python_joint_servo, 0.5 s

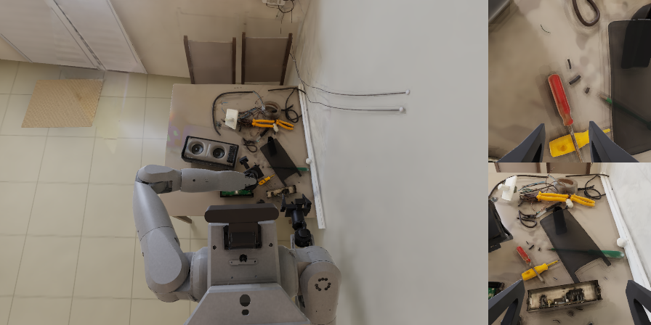R joints 57 -4 -6 146 -6 -23 0, 297 -247 247, 92 1 -40, 1 -100 0, 89. L joints 64 26 -106 -106 133 -33 -59, 471 -73 109, 51 -15 -85, 36 -85 37, 37. Camera 72 9 1413, 33 -2 -95, -2 -100 1
right.servo_j([0.990, -0.068, -0.100, 2.544, -0.113, -0.403, 0.001])
right.gripper.move(0.089)
left.servo_j([1.115, 0.456, -1.845, -1.850, 2.324, -0.583, -1.033])
left.gripper.move(0.037)

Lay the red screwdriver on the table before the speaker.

left.servo_j([1.026, 0.425, -1.812, -1.801, 2.308, -0.616, -1.028])
left.gripper.move(0.036)
